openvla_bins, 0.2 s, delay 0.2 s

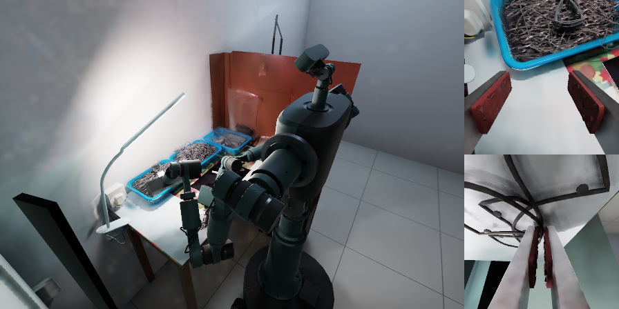R -107 298 995, -30 95 0, 87 28 -40, 4. L -301 146 990, -39 34 86, 80 -34 49, 46. Camera 826, 0 -83 -56

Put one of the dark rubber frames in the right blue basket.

129 119 125 128 128 128 0 128 128 128 128 128 128 134
